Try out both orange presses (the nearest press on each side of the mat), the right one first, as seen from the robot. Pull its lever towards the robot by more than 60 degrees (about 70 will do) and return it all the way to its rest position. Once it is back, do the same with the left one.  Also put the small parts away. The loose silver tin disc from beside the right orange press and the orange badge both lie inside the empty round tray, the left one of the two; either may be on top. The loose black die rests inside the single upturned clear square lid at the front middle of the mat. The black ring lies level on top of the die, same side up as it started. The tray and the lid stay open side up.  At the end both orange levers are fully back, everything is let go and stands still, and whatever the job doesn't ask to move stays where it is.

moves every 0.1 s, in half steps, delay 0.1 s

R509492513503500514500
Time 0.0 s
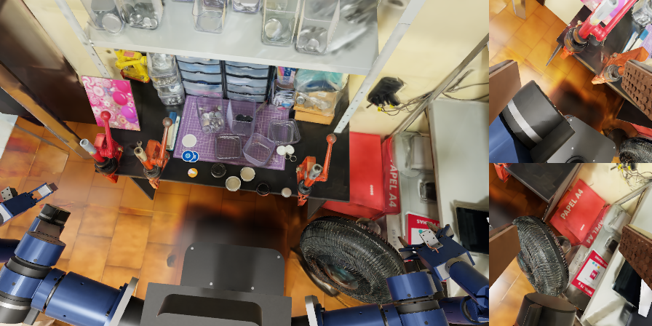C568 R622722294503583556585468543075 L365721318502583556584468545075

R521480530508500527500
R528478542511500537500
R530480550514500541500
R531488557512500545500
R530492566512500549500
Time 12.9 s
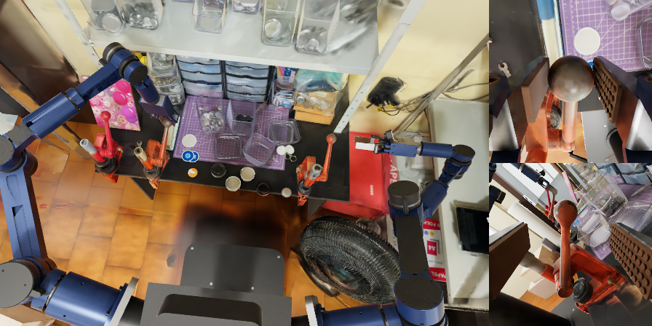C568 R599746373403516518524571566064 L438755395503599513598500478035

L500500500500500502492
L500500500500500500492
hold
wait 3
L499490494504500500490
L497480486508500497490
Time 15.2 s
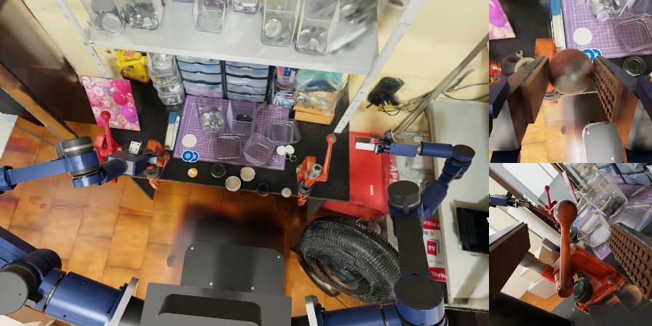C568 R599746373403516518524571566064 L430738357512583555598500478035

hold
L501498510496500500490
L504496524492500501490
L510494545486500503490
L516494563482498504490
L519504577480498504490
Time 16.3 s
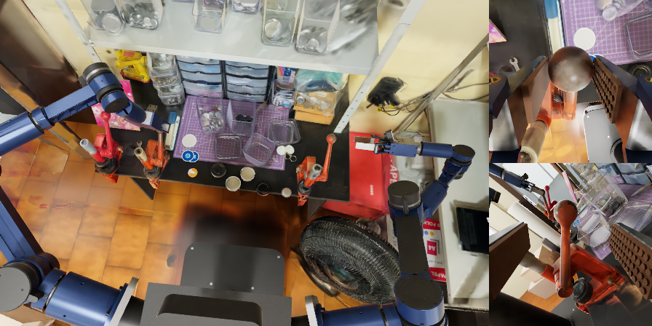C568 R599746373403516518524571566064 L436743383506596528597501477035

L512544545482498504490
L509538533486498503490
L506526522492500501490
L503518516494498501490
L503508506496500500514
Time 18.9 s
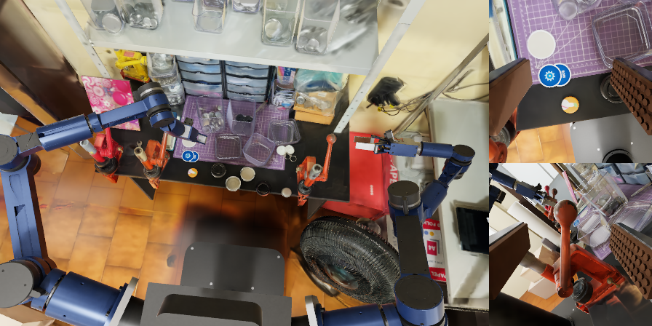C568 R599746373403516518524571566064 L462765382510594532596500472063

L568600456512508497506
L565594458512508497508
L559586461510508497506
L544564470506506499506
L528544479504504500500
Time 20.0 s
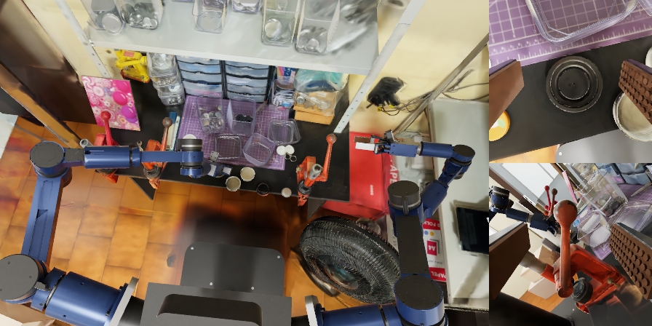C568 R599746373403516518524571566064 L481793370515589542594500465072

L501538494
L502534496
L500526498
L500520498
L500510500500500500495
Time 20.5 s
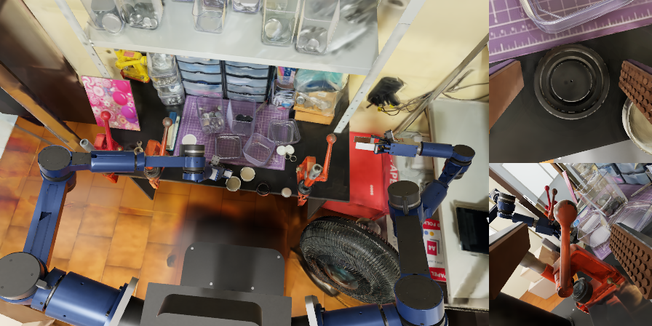C568 R599746373403516518524571566064 L482801370515589542594500465073

L500502500500500500495
L500500500500498500495
L500500500500500500490
L502500500500500500490
L500500500500500500490
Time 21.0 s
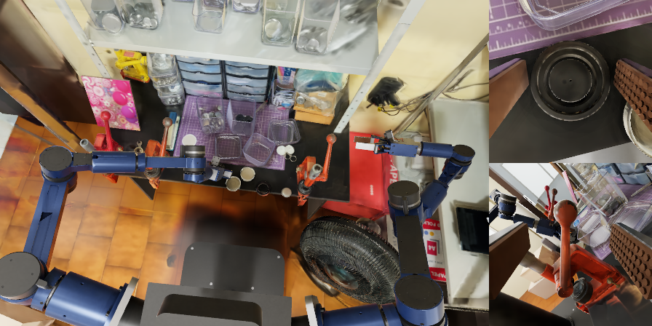C568 R599746373403516518524571566064 L482802369515589542594500466064

L498500500500500500490
L500500498500500500490
L502500500500500500495
L500500500500500500495
L500500500500500500495
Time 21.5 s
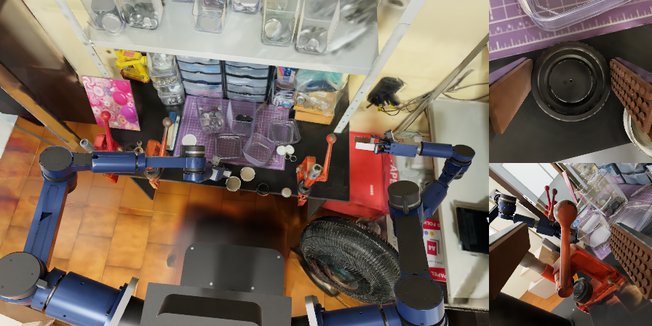C568 R599746373403516518524571566064 L482802370515589542594500466059

L500500500500500500505
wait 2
L500486500
L500472500
L505454508500502500500
L506444518500506500500
L519460555500516500500
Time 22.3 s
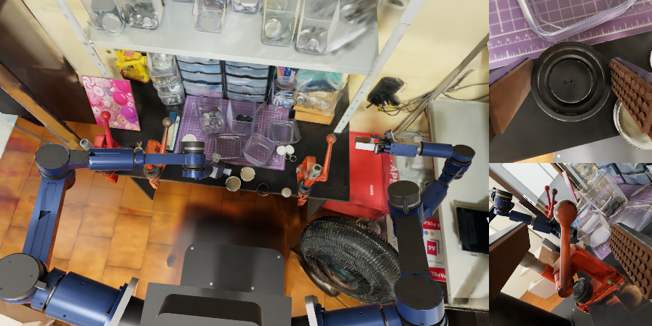C568 R599746373403516518524571566064 L482795370516589542593500465059

L532480588502524500500
L530494596502522500500
L530500586500522500500
L522502562498516498500
L514502541498510498500
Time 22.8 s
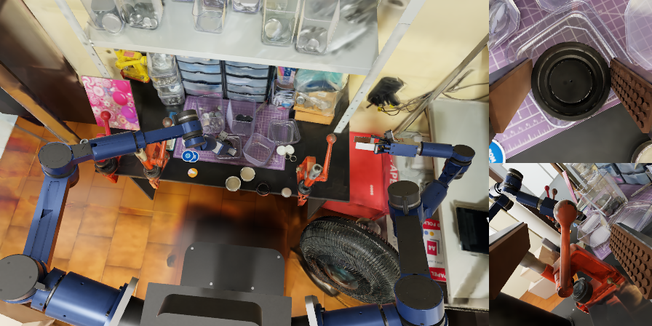C568 R599746373403516518524571566064 L489791391524589538584501446059

L506502520
L503500506
hold
hold
hold
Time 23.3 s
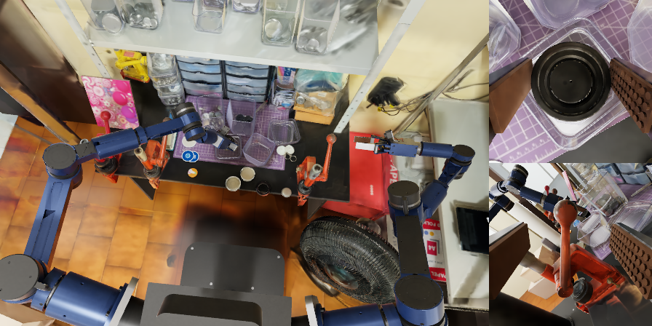C568 R599746373403516518524571566064 L491791395525589537582500442059

L502516500
L506530499
L506536497
L506536499
L504528500
L502518498
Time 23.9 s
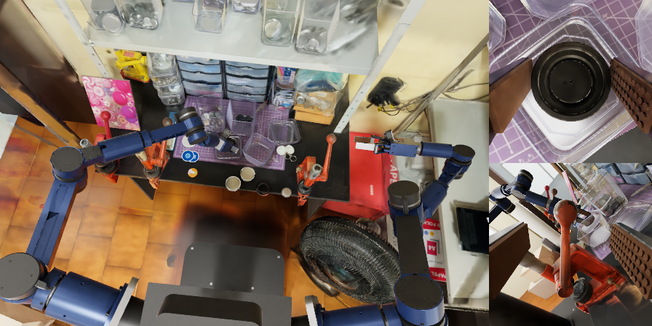C568 R599746373403516518524571566064 L492798395526589537582500443059

L500508498500500500514
L500502500500500500511
L500500500500500500508
hold
hold
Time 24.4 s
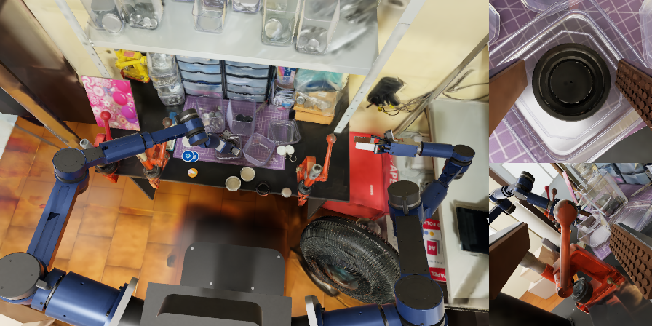C568 R599746373403516518524571566064 L492800394526589537582500443068

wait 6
L500484502
L500468500
L487450491498500502500
L472440482
L440466459492500505500
L410496438489500509500
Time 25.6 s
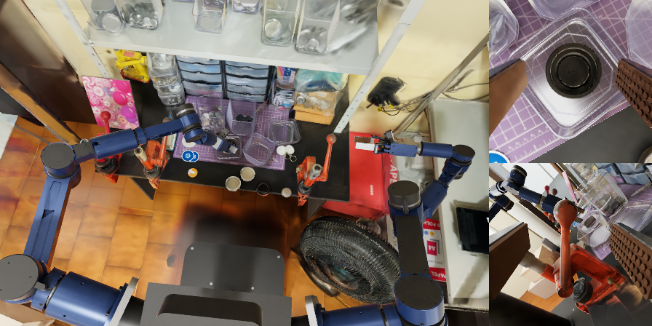C568 R599746373403516518524571566064 L488790391524591535582500442068

L397508429487500509495
L397510427487500509495
L406510436489498509495
L415508443491498507495
L440506459492500505500
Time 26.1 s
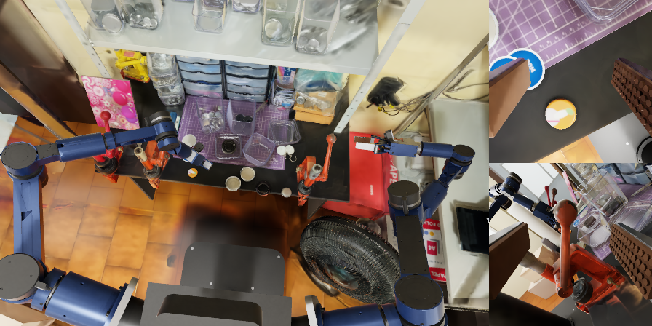C568 R599746373403516518524571566064 L464792373517596524582501442064

L460504473494500505500
L481502488
L496502496
hold
hold
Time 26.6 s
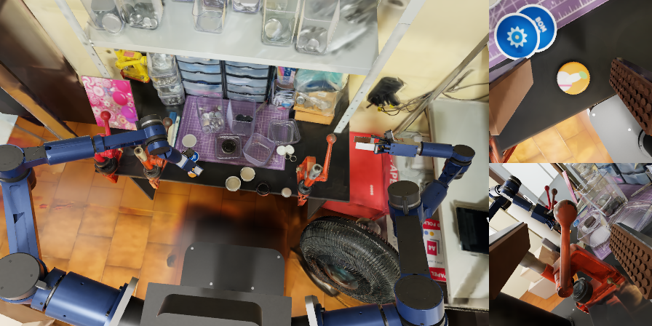C568 R599746373403516518524571566064 L456793368514597521582501443061

hold
L500518498
L499538494
L499542492
L499538492
L500528496
L500520498
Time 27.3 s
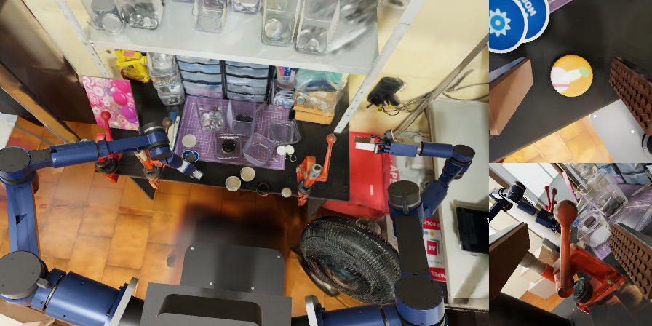C568 R599746373403516518524571566064 L456801366514597521582501442061

L500510500500500500495
L500502500500500500495
L500500500500500500493
L500500500500500500493
L500500500500500500493
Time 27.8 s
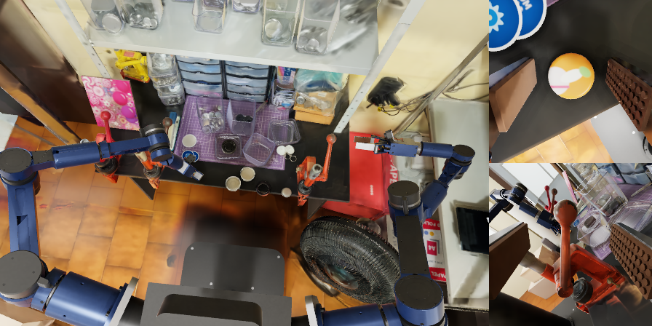C568 R599746373403516518524571566064 L456803366514597521582501442055

L500500500500500500493
L500500500500500500493
L500500500500500500493
L500500500500500500493
L500500500500500500493
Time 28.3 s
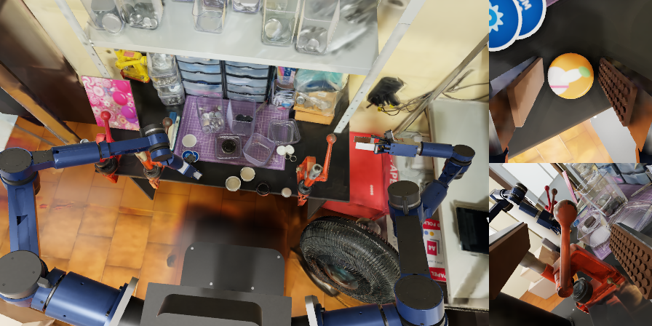C568 R599746373403516518524571566064 L456803366514597521582500442044

L500500500500500500493
L500500500500500500493
L500500500500500500493
L500500500500500500495
L500500500500500500493
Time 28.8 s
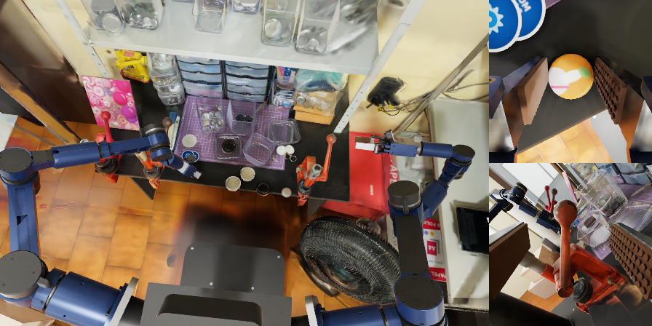C568 R599746373403516518524571566064 L456803366514597521582500442038

L500496500500500500495
L500498500500500500495
L500500500500500500507
hold
hold
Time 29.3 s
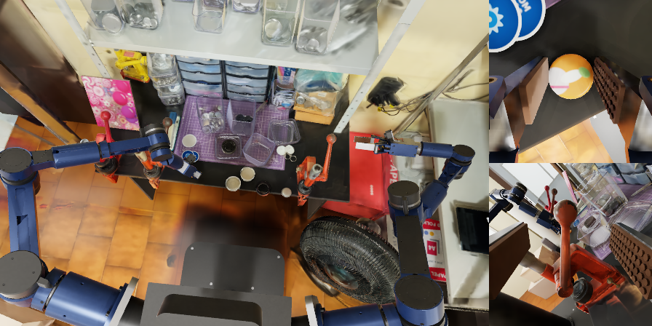C568 R599746373403516518524571566064 L456803366514597521582500442037

hold
L500484500
L500470500
L508454501
L516446497
L555464489
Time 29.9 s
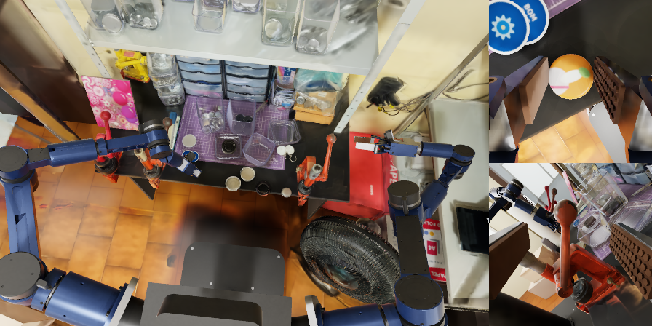C568 R599746373403516518524571566064 L457796366514597521582501442037

L591486480
L610500470
L612506470
L610508470
L606508471
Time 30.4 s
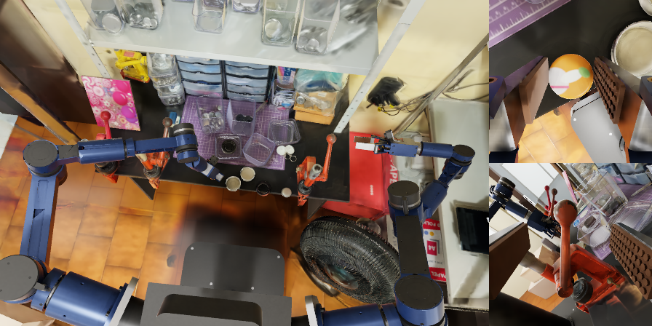C568 R599746373403516518524571566064 L481793360514597521582500443037

L582506477
L563504482
L531502491
L510500497
hold
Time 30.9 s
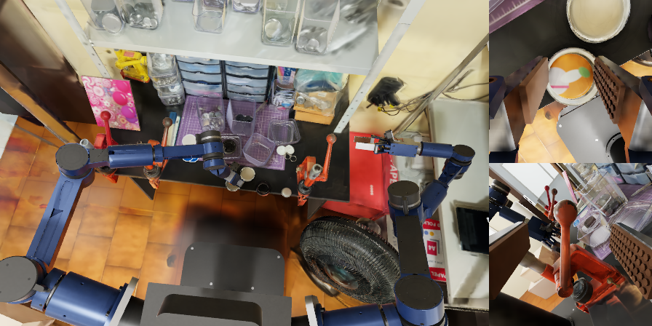C568 R599746373403516518524571566064 L497795356514597521581500442037

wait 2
L500510498
L500518496
L499522494
L500522496
L500512498500500500514
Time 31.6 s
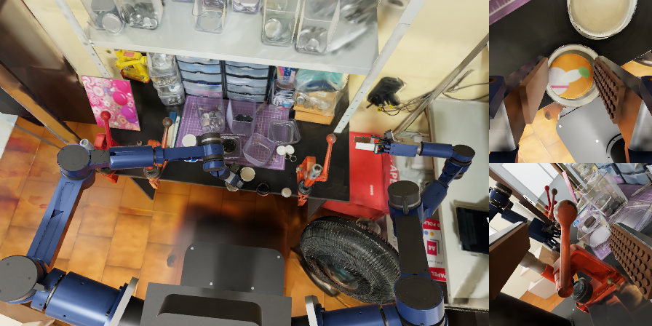C568 R599746373403516518524571566064 L497798355514597521582501442037

L500504498500500500508
L500500500500500500505
hold
hold
hold
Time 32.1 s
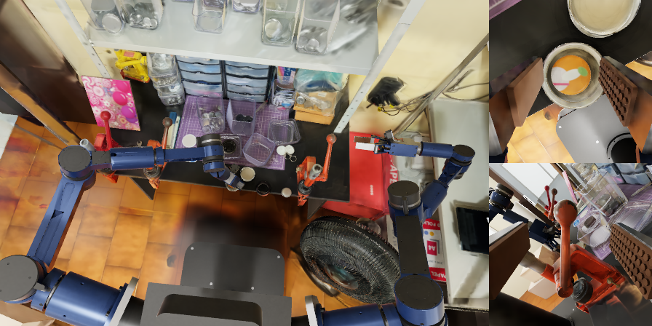C568 R599746373403516518524571566064 L496799355514597521582501442045

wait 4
L504472500500500498505
L508446499502502498505
L556460495507512493506
L603486487511520489505
L622500477511522489505
L625502479511522489500
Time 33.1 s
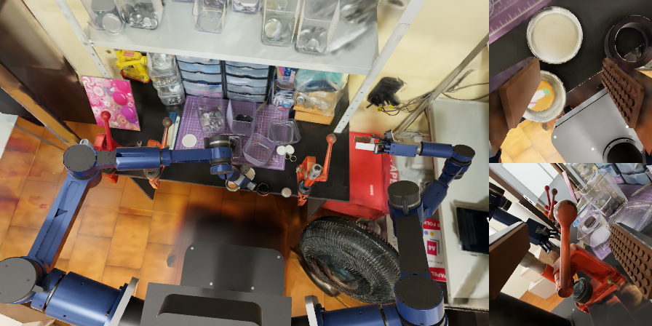C568 R599746373403516518524571566064 L511792353522595524576499435050

L626504477513524489500
L626504477513524489500
L611504478509520489500
L595504482507516491500
L563502488505510493505
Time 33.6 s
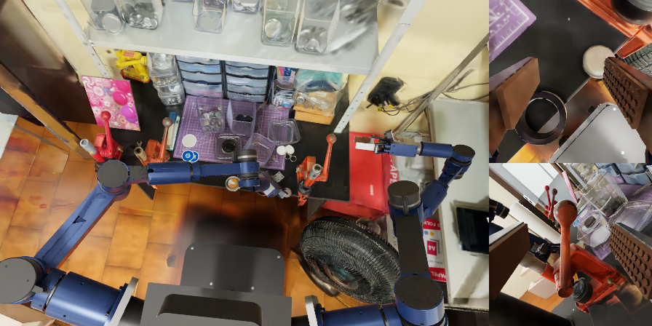C568 R599746373403516518524571566064 L542792349537589528561500421052

L541502488504508496505
L520502494
L506500497
hold
hold
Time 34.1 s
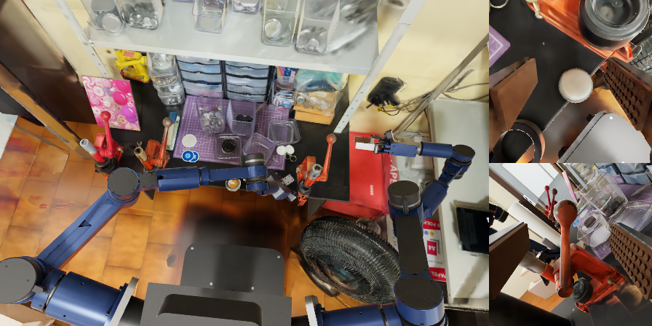C568 R599746373403516518524571566064 L550792348540587529557500418055

hold
L500518496
L501538492
L501542492
L499536494
L500526498
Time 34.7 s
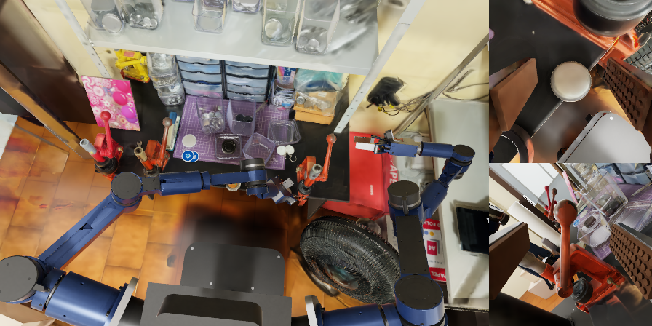C568 R599746373403516518524571566064 L550799346540587528557500418055

L500520498
L500510498500500500495
L500502500500500500495
L500500500500500500495
L500500500500500500493
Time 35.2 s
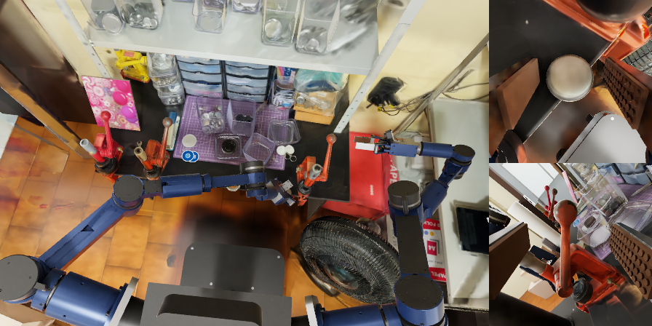C568 R599746373403516518524571566064 L550802346540587528557500418051

L500500500500500500493
L500500500500500500493
L500500500500500500493
L500500500500500500493
L500500500500500500493
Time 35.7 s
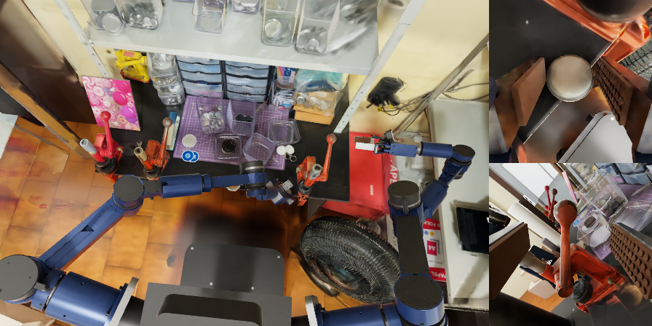C568 R599746373403516518524571566064 L550802346540587528557500418041

L500500500500500500493
L500500500500500500495
L500500500500500500495
L500500500500500500507
hold
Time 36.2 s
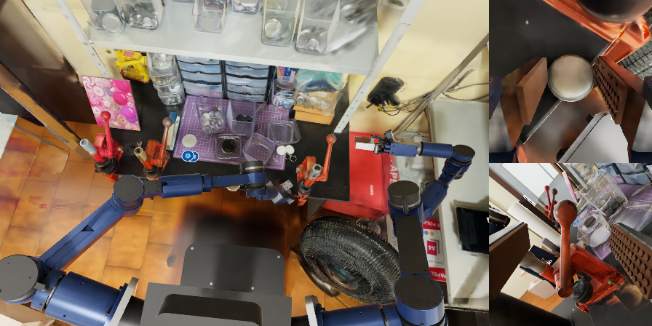C568 R599746373403516518524571566064 L550802346540587528557500418039

hold
hold
L500484500
L500470500
L488452503500496500500
L472440506
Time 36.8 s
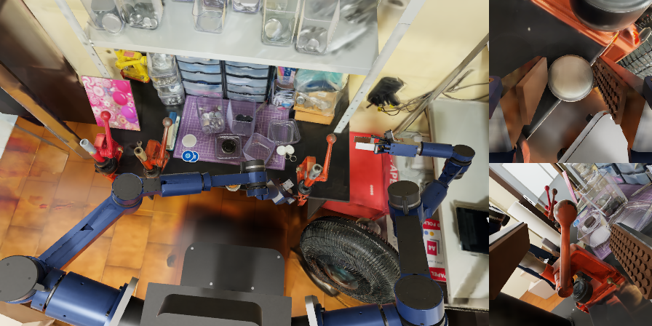C568 R599746373403516518524571566064 L550798346540587529557500418039

L433462516502492500500
L396488523502484500500
L380502527500484500500
L380506525500484500500
L378508525500484500500
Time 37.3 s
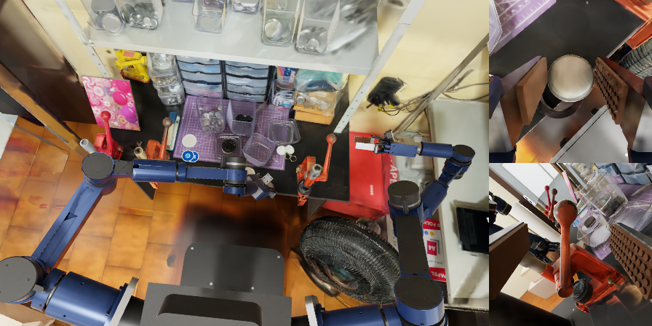C568 R599746373403516518524571566064 L528792349537587533566500425039

L378506525500484500500
L391506522500486500500
L409506518500488502500
L437504514500492500500
L459502508500494500500
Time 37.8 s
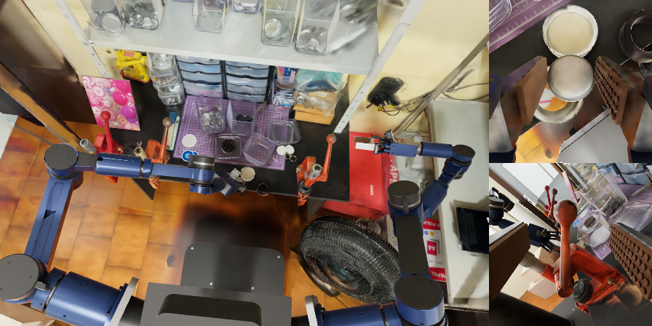C568 R599746373403516518524571566064 L501794355532587537575500434039

L478502504
L494500503
hold
hold
L500508498
L500518496
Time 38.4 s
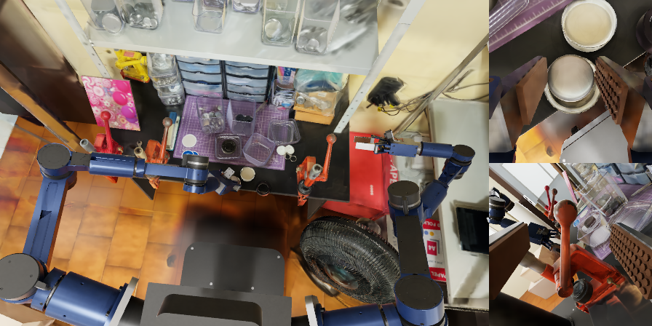C568 R599746373403516518524571566064 L497794355531587538577500436039

L500522496
L500522496
L500512498500500500514
L500504498500500500508
L500500500500500500505
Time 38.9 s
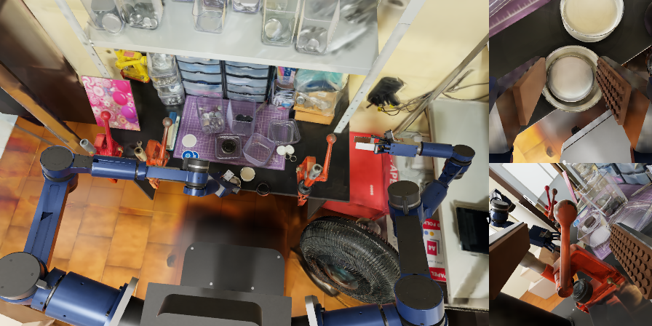C568 R599746373403516518524571566064 L497798355531587538577501436044

hold
hold
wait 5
L502478500500500500504
L502454500
L542460494493496507513
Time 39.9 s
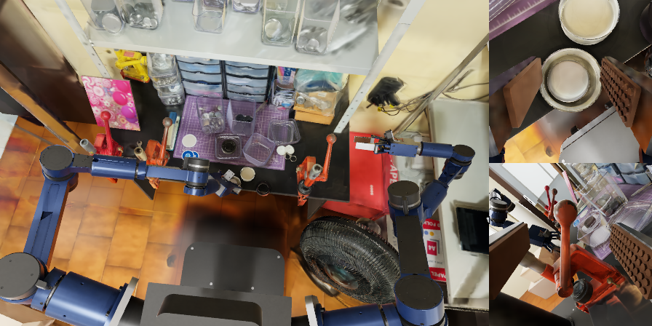C568 R599746373403516518524571566064 L497796354531587538577500436048

L580480491483494512511
L607492483481494514516
L609500484481492516511
L593502482483494512513
L571500486487494507508
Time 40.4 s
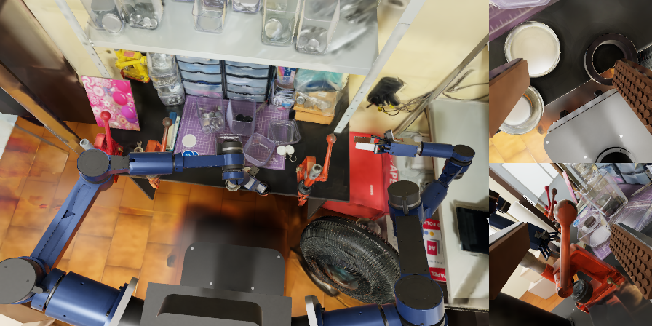C568 R599746373403516518524571566064 L517792352519595526581500441066

L545500492492496505507
L531500491496498504500
L514500497
L504500498
hold
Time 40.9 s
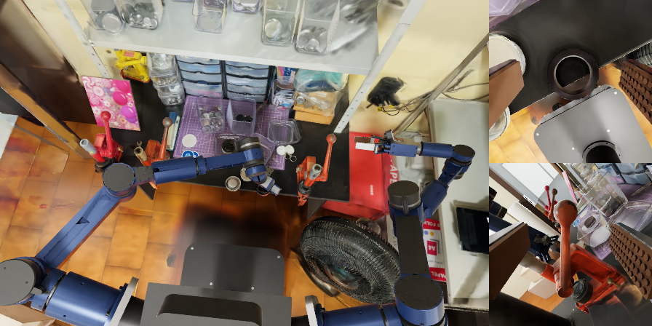C568 R599746373403516518524571566064 L526792350514597521582501443073

hold
L500520498
L500538496
L499542494
L499538494
L498528496
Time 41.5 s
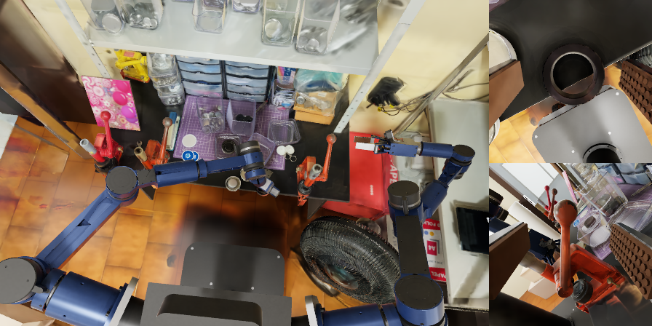C568 R599746373403516518524571566064 L526799350514597521582501443073

L498518498
L500508500500502500495
L500504500500502500495
L500500500500500500495
L500500500500500500490
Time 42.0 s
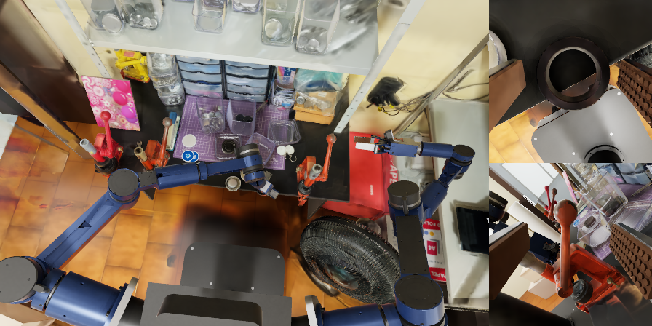C568 R599746373403516518524571566064 L526802350514597521582501443069

L500500500500500500490
L500500500500500500490
L500500500500500500490
L500500500500500500490
L500500500500500500490
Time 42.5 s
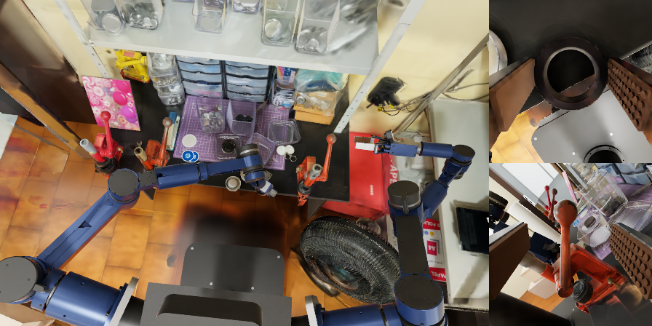C568 R599746373403516518524571566064 L526802350514597521582501443056

L500500500500500500490
L500500500500500500495
L500500500500500500495
L500500500500500500495
L500500500500500500505
